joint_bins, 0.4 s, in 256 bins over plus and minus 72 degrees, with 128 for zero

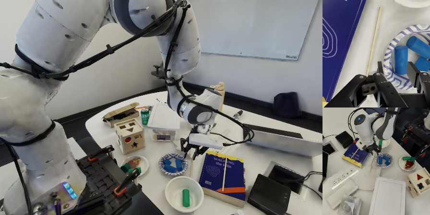R joints -34 44 14 -117 -10 148 -58, 490 -148 92, -17 15 -97, -67 71 23, 41. Camera -11 -472 650, 63 64 -44, 71 -71 -2

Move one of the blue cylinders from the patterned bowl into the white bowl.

131 133 128 129 127 131 127 117
